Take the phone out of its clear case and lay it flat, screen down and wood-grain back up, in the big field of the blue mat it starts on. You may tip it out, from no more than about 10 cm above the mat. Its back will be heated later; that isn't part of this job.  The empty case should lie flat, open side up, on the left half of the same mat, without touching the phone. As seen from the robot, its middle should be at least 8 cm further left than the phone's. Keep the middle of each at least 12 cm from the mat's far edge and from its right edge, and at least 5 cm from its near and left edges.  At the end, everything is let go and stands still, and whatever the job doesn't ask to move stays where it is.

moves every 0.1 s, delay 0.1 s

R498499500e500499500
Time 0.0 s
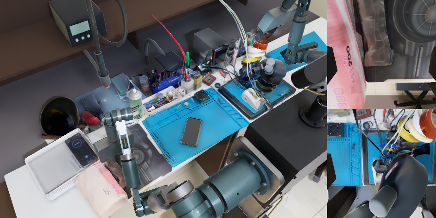C551 R616685509484596523583501555080e648697488 L454755388499600499583501555080e484739333

R494499499501498500500e499499500
R487498498503494500500e498497500
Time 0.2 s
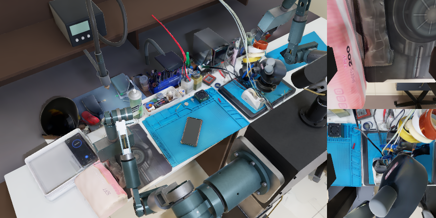C551 R615684510483596523583501556080e648697488 L454755388499600499583501555080e484739333

R479496496504492499500e497494501
R472493494505490499500e495491501
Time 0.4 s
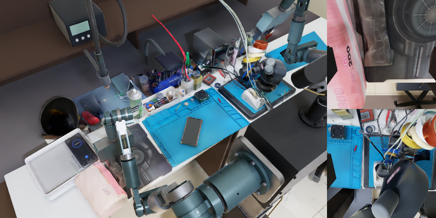C551 R610683509481595526579499562080e647695488 L454755388499600499583501555080e484739333

R466492491506487500500e494490501
R461492486506485500500e493489500
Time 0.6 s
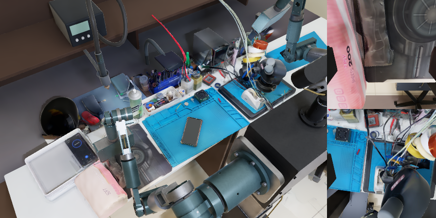C551 R602681507478593529572495570080e645693488 L454755388499600499583501555080e484739333

R456493480507483500500e493487500
R453495473507481499500e493485501
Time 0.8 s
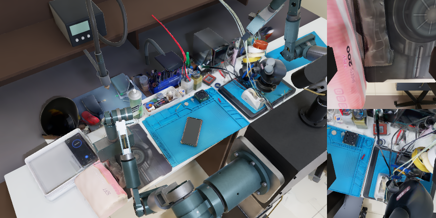C551 R592679503473591531561491578080e644690488 L454755388499600499583501555080e484739333

R452498466505480499500e492483501
R451502460504480499500e492481501
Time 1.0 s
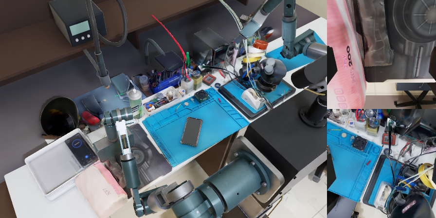C551 R580678496468590531548487587080e642686488 L454755388499600499583501555080e484739333

R454508453503480498500e492480500
R459514447502480496500e493478500
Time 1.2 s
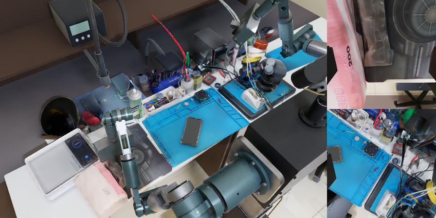C551 R569679486464589528533484593080e640682488 L454755388499600499583501555080e484739333

R465520443500481495500e493476500
R472527441498483494500e494476500
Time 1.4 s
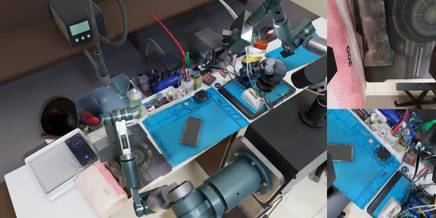C551 R560682473462590522517483597080e639677488 L454755388499600499583501555080e484739333

R481533442496485492500e494474499
R490538446495487490500e495473499
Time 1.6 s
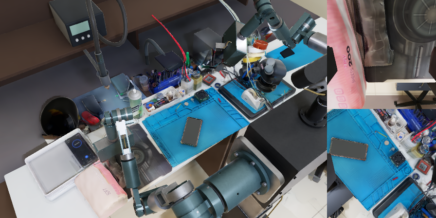C551 R555689459464592515503485599080e637671488 L454755388499600499583501555080e484739333

R497542451494491489500e496472499
R505544457494495488500e497472498
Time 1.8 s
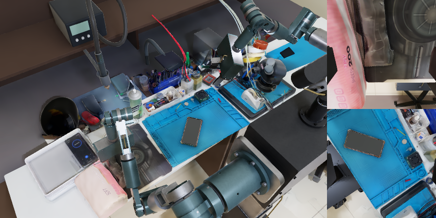C551 R554698447470595507494490599080e636665488 L454755388499600499583501555080e484739333

R511544465494498488500e498471498
R514543473493502488500e499471497
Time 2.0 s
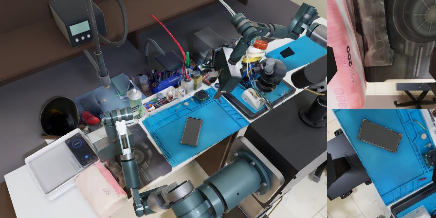C551 R555707438478598501490496599080e636659487 L454755388499600499583501555080e484739333

R517542482493506488500e500471497
R517540492495509488500e500471496
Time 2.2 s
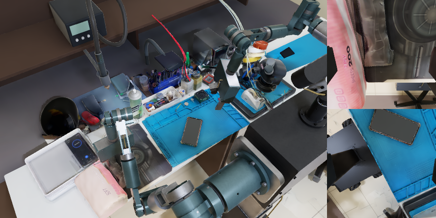C551 R558716433486599496493503600080e636653486 L454755388499600499583501555080e484739333

R516536501496512489500e500471494
R515531507496515491500e502471494
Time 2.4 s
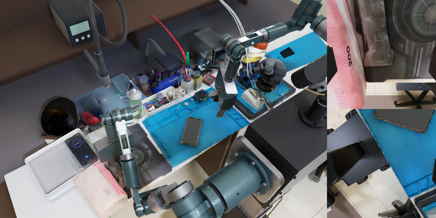C551 R561724432494600493501507600080e636646485 L454755388499600499583501555080e484739333

R512527515498516493500e503472494
R509523521499517494500e502474493
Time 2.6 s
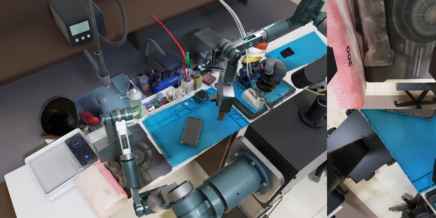C551 R564730434498600491513509599080e636640484 L454755388499600499583501555080e484739333

R506519525500518495500e502475492
R503515528501518497500e502477492
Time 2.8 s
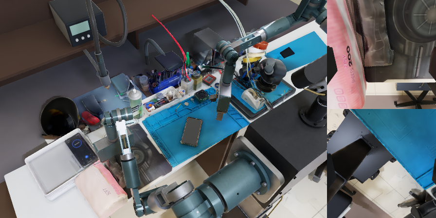C551 R565735439500600490526509596080e637635482 L454755388499600499583501555080e484739333

R501511530501518499500e504479493
R500507531501517500500e504481493
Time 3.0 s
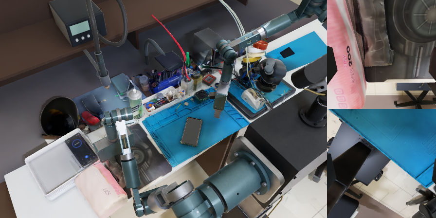C551 R565737444499600491538509592080e637630481 L454755388499600499583501555080e484739333

R500505530502515500500e503483493
R499503527502512500500e502487494
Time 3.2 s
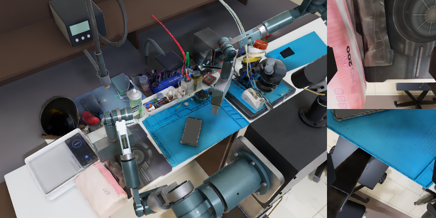C551 R564738451497600492548508587080e638626479 L454755388499600499583501555080e484739333

R499501522502510501500e502490496
R500500517501508501500e502493497
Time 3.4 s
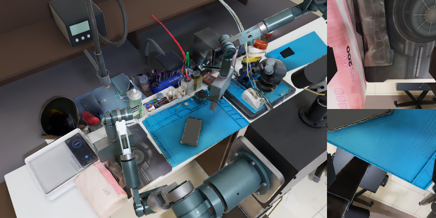C551 R563738456495600494554507584080e638624478 L454755388499600499583501555080e484739333

R500500510500505500500e501496498
R501501504e499500499
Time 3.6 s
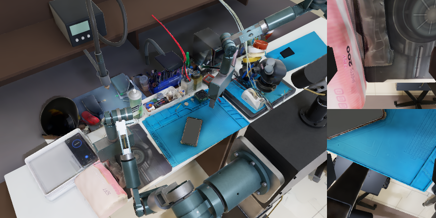C551 R563738458495600494557507582080e638622477 L454755388499600499583501555080e484739333

hold
hold
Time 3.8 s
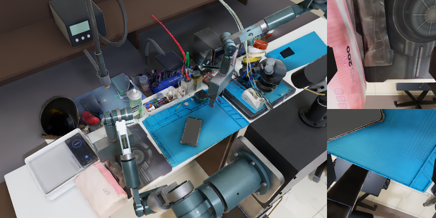C551 R563738458495600495557507582080e638622477 L454755388499600499583501555080e484739333

hold
hold
R496500502500499499460 L513500506500496500460
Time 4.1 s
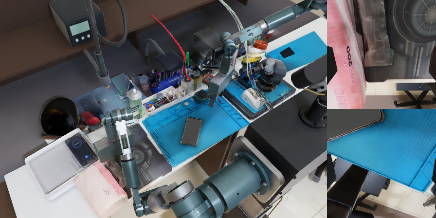C551 R563738458495600495557507582080e638622477 L454755388499600499583501555080e484739334

R491500503500497500460 L526500511501492499460
R487503504500495500460 L537501516502491499460
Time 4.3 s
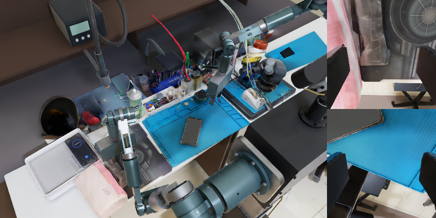C551 R561738459495600495556507583045e637623477 L459755390499600499580501560044e488740336

R485505506500494500460 L543502519501489499460
R483508506500493500474 L549502521501487499474
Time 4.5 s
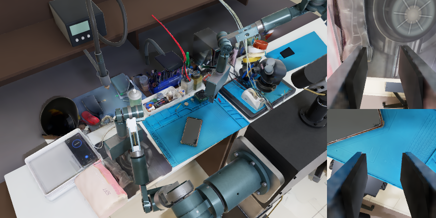C551 R558739461495600495552507585007e635626477 L468755394500600500574500567006e494741339

R483510506500493500494 L553503523502486499494
R481514506499493500500e487527503 L556504524502486498500
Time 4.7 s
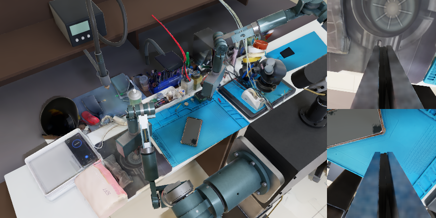C551 R554741462496600495547507588000e632630477 L479756399500600501566499575000e503742342

R480517506499493500500e486531503 L558505524502485498500
R481520505499493500500 L557505524502485498500e528501505
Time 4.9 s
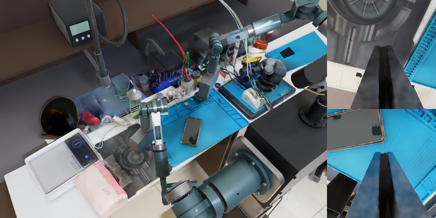C551 R550745464496600494542507591000e629636477 L491757404501600503556497583000e512742345

R482522505500492500500 L556506523502486498500e520500503
R483523505500493500500 L549507521501487500500
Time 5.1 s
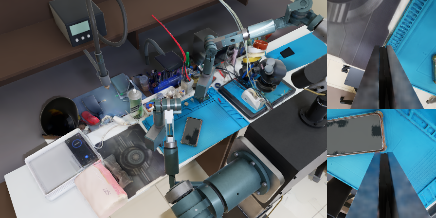C551 R546749466496600494536507593000e626642477 L503758409501600504545495589000e518742346

R484524505499494499500 L547506519501488499500
R487522504499495499500e489531496 L541506516501490499500e512499502
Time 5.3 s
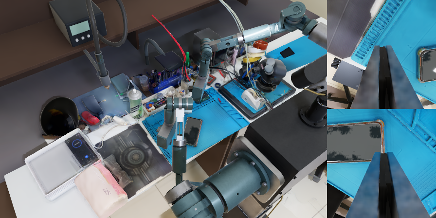C551 R542754467497600494531507595000e623648476 L513759414501600505536495593000e523742347

R489520503500496500500e492528497 L535505513501491499500e500500501
R492514500 L521504509501494500500
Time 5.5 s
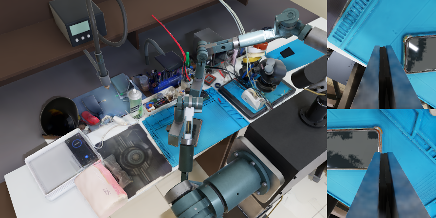C551 R540759468497600494528507596000e620653475 L521761417502600506529494596000e525742347

R495509500499498500500 L513503506500497500500
R498505500 L507501502e494500501
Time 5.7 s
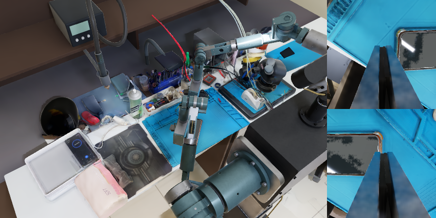C551 R539760468497600493526507596000e619656474 L524761418502600506527493596000e525742348

L502500500e490501500
hold
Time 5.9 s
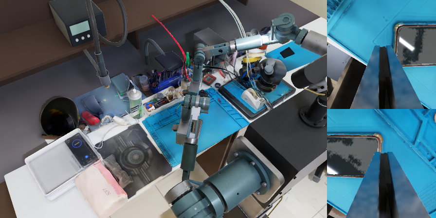C551 R538761468497600493526507596000e619656474 L525761418502600506527494596000e524742348

hold
hold
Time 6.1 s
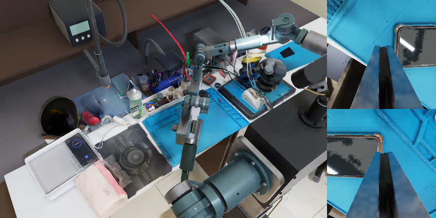C551 R538761468497600493526507596000e619657474 L525761418502600506527494596000e524742347

hold
R502509501500498500500 L502509501500500497500
R505519503499495501500 L504519502499500494500
R508527503498493501500 L504526502497499492500e484504493
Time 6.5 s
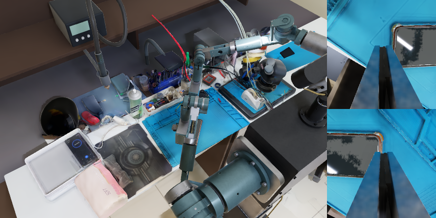C551 R539764467497600492521509597000e620659474 L526764420506600507526492596000e523742346

R509531504498493501500 L505530502496499491500e478504492
R508530504498493501500 L502529501497500492500
